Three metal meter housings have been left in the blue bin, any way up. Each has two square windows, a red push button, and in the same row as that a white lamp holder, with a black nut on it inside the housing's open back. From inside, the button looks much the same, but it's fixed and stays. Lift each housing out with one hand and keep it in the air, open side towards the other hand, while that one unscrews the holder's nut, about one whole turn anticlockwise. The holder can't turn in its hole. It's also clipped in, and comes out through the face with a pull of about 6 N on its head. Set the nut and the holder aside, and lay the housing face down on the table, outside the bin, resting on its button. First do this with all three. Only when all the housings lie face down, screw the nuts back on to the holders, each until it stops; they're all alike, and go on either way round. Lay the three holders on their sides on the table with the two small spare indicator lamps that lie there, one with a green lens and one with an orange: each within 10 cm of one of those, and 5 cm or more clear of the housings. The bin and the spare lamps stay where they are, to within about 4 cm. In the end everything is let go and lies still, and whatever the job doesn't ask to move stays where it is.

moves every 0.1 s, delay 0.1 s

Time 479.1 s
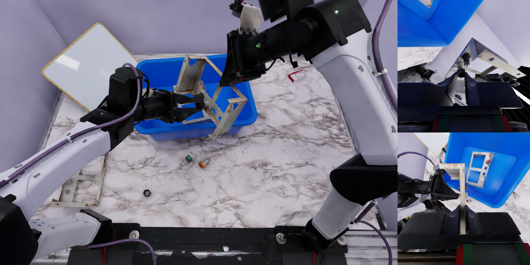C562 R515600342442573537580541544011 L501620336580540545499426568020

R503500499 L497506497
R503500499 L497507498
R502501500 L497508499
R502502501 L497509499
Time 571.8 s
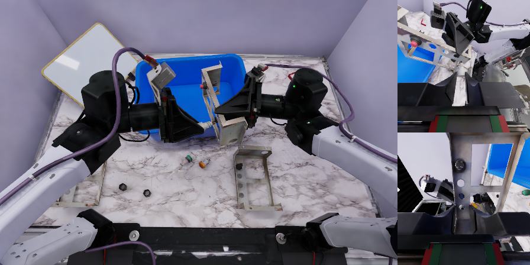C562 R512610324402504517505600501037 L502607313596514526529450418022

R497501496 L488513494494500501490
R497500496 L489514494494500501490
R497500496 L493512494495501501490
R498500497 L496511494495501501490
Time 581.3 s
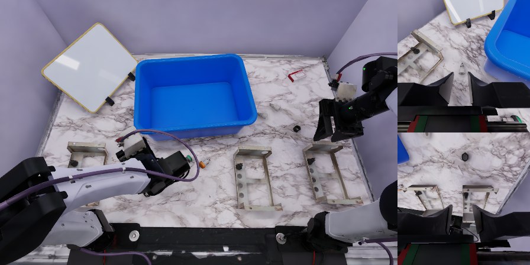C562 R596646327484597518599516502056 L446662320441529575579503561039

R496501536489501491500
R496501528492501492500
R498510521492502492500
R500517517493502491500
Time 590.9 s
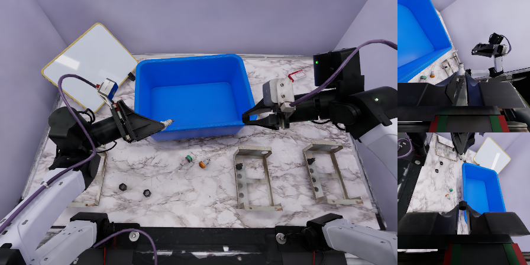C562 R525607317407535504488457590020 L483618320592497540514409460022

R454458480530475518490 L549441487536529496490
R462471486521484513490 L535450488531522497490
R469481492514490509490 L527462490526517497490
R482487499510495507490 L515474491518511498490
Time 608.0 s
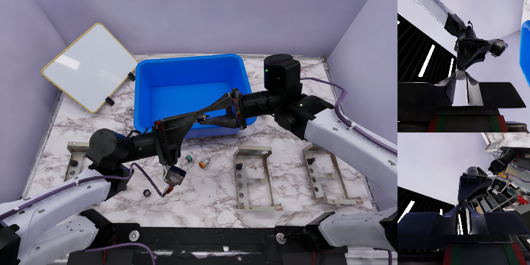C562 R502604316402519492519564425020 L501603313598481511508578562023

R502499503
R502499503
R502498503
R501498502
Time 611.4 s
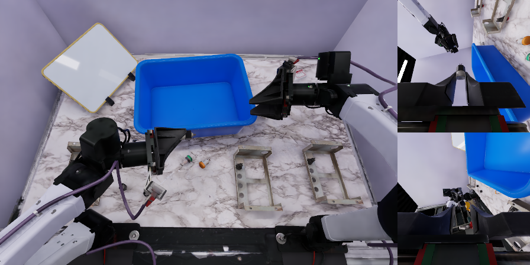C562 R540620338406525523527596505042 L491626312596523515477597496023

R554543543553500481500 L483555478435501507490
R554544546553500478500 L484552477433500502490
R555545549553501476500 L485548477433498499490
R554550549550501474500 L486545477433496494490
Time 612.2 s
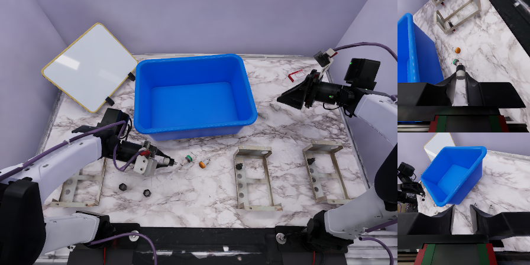C562 R571641362419528552559534573042 L477663307591539488477524406023

R536564523522503480500 L501521491470493487490
R528552515517502484500 L506511495486496488490
R523541511513502487500 L507508497493497489490
R516530506508502491500 L507507498495497490490
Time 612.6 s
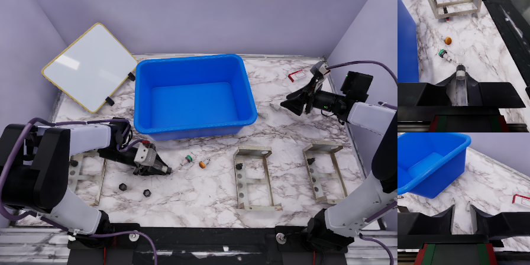C562 R579654368425530559563507577042 L476672306593533483482501402023

R511524500502502495500 L506504498496497490490
R507522496498502498500 L506499498497497491490
R506523493495503500500 L504499497497498493490
R505524492494503501500 L503499496497498494490
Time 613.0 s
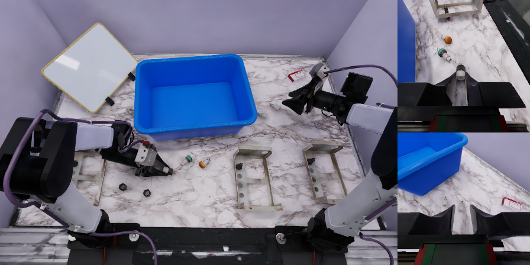C562 R580654370426529561563497578042 L477673306594529484483501401023

R505524491493503501500 L503499496497499495490
R504522492492503501500 L503499496496499495490
R503514495494502501500 L502499496496499495490
R500506497497501501500 L502499496497499495490
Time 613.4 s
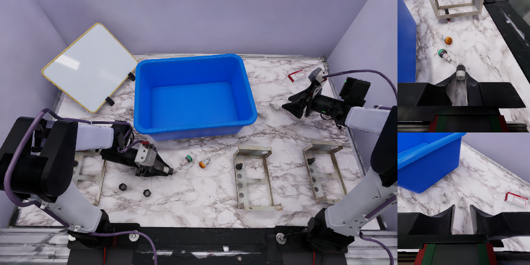C562 R582660369428531561565500576042 L477673306595527484484500401023

R499502497 L501499497498499497490
R499502497 L501499497
L501499497
L500498498
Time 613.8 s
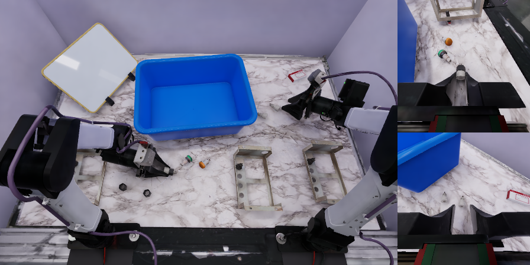C562 R581661368428532561565501576042 L478673305596525485484500401023

L500499499
hold
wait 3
L500499499500500500518
L500499499500500500518
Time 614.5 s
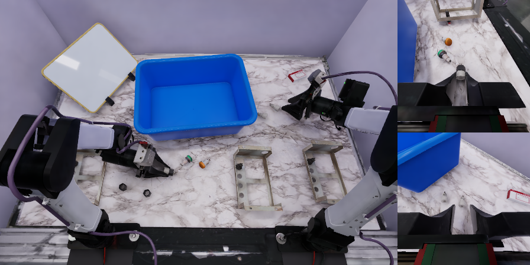C562 R581661368428532561565502576042 L478673305596525485484500401024

L500499500500500500516
hold
L500498501
L500498501
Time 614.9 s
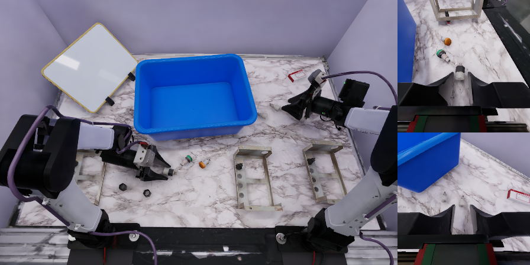C562 R581661368428532561565502576042 L477673305596525485484498401039

L500498502
L500498502
L500498502
L497487499499500500500
L493476497496500500500
L484468499496502506500
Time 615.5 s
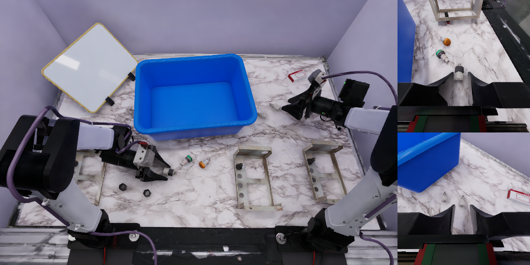C562 R581661368428532561565502576042 L477671304596524484485496401039

L476465502496504513500
L471478494490507525500
L468491483482509534500
L467500476477506540500
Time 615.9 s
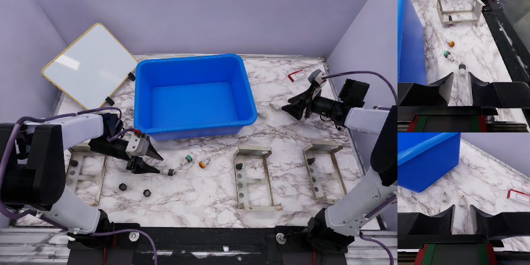C562 R581661368428532561565502576042 L471662307591538482483493402039

L465502476475502544500
L466498477478498546500
L465494481482494547500
L464492483487489548500
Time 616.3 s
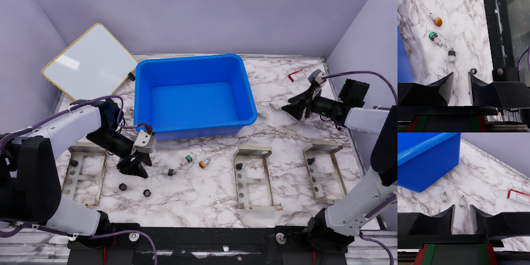C562 R581661368428532561565502576042 L463661301570565472489471405039

L463491485491485548500
L462492487496481547500
L462494490500478546500
L464503493506475543500
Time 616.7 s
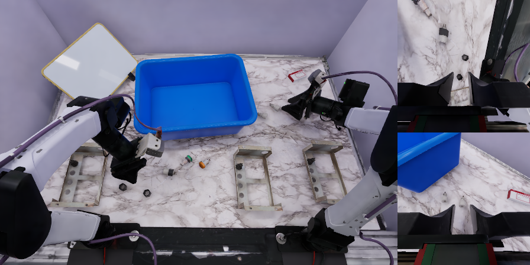C562 R581661368427532561565502576042 L454658297542587476513468406039

L466513495510474540500
L469522494512476534500
L473526498513478529500
L479522505513482523500
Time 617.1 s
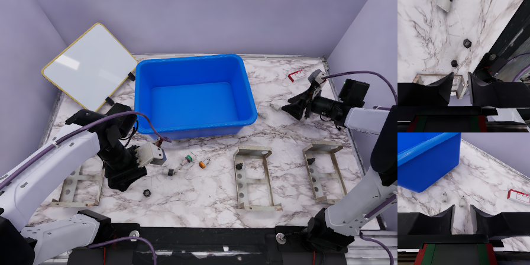C562 R581661368427532561565502576042 L446662291516598488539483409039

L483517510512485519500
L489511513510490513500
L492507512508493509500
L495505511507496506500
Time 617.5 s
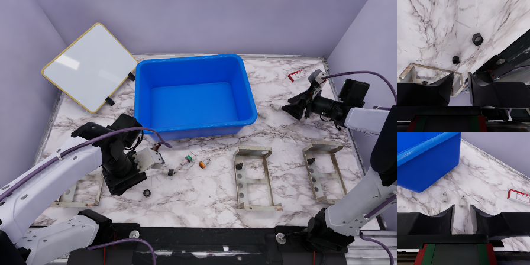C562 R581661368427532561565502576042 L443665291504600495549494413039

L496504509505498505500
L497504508504499504500
L497504508504499504500
L498504507503499503500
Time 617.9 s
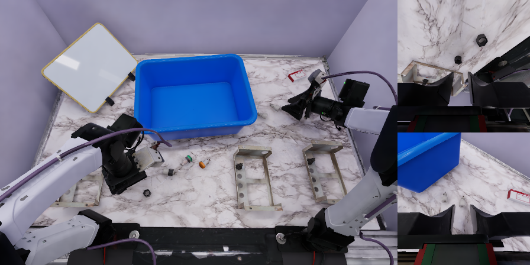C562 R581661368427532561565502576042 L442666293502600499551498414039

L498503504
L499502503
hold
hold
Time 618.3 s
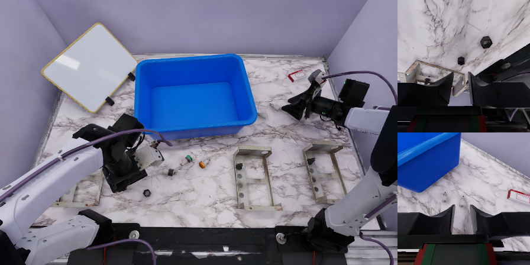C562 R581661368427532561565502576042 L442666294500600501552501414039

hold
hold
hold
R497508502500503500510 L501508499500500499512
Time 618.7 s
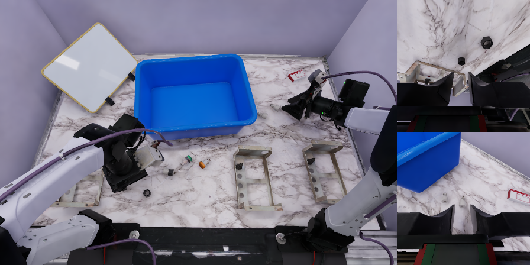C562 R581661368427532561565502576042 L442666294500600501552501414039

R494515503500506500510 L502514499500499499512
R492521503500509499508 L502518499500499499509
R494521503500508499500 L503513501
R493516506500506498500 L504510504
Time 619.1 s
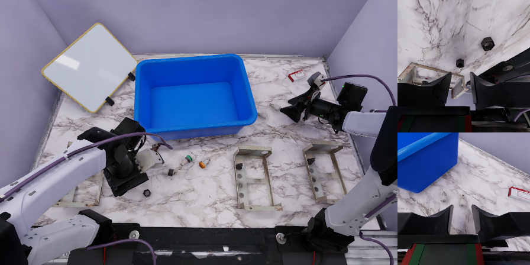C562 R581664367430531564569504573052 L441671293499600499552500415051

R495511509501504498500 L504508504
R496508507501503498500 L503506503
R496508504 L503504502
R496507503 L503501502
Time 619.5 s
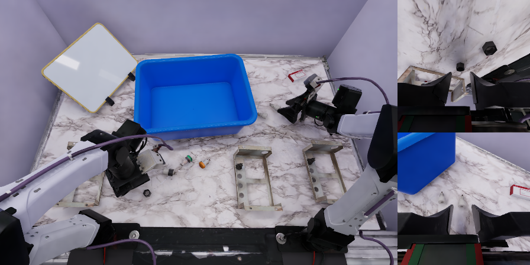C562 R580666369432531566570503571052 L441673293500600500552500415051

R496506502 L502501501
R494510503 L502504500
R494512503 L502507500
R495513503 L502509500
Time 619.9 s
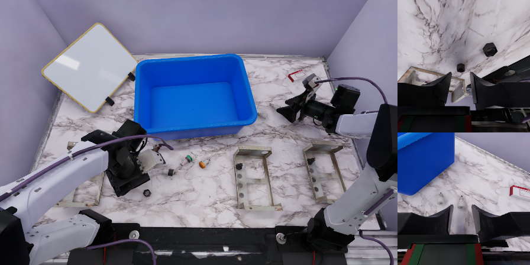C562 R579667370432531566570502571052 L442673294500600501552501415051

R497511503 L502509501
R497509503 L502509502
R496509503 L502509502
R496507502 L502507501
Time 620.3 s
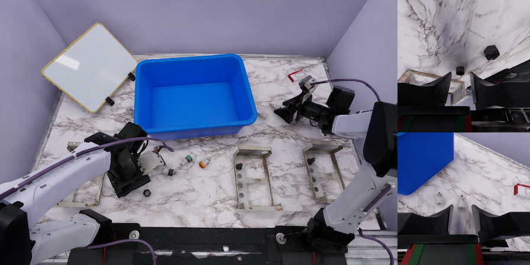C562 R578670371432532567571502571052 L442676293500600500552500415051

R497505502 L502504501
R499502501 L502501502
L502500502
L502500501
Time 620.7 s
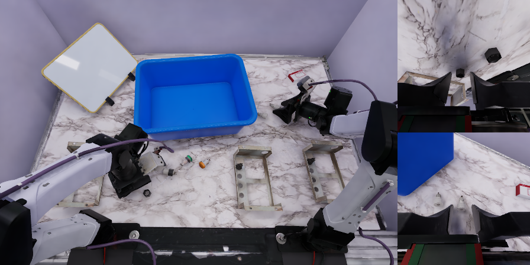C562 R578671371433532567571502571052 L442677294500600501552501415051

hold
hold
R499502499
R499502499
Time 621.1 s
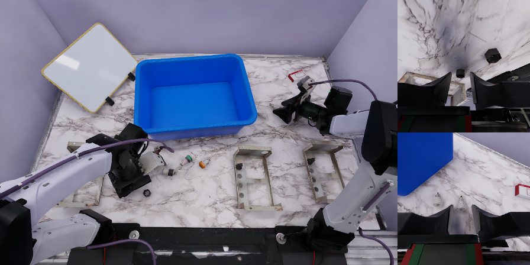C562 R578670371433532567571501570052 L442677294500600501552500415051

R499502499
hold
hold
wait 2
R500500500500500500460 L500500500500500500460
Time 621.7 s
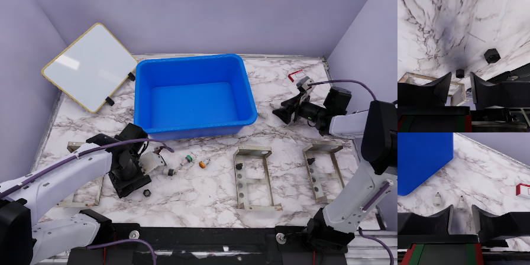C562 R578671371433532567571502570052 L442677294501600501552500415051

R500500500500500500460 L500500500500500500460
R500500500500500500460 L500500500500500500460
R500500500500500500478 L500500500500500500480
R500500500500500500478 L500500500500500500480
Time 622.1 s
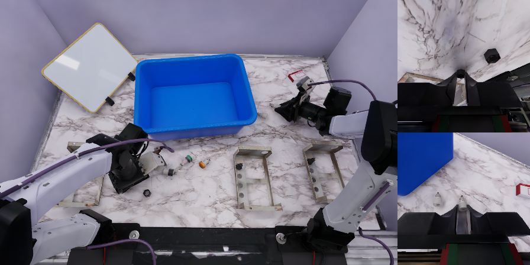C562 R578671371433532567571502570023 L442677294501600501552500415020

R500500500500500500478 L500500500500500500480
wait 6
R500489499 L499489499
R500479499 L499479497499500501490
R494459493501498500490 L508462502500496494490
R489439488503496500490 L517448509502492487490
R480422482508493500490 L531443514503487476490
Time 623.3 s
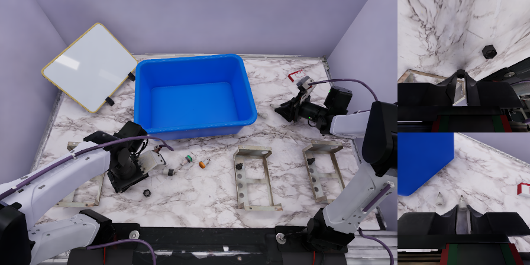C562 R577666370433533566571503571023 L444671295504600501553498415020

R473417475511490500490 L538445512502483468490
R466425466511488500490 L542448509498482464490
R463435459509486501490 L545448509497482462490
R458445454510484501490 L548445512497484460490
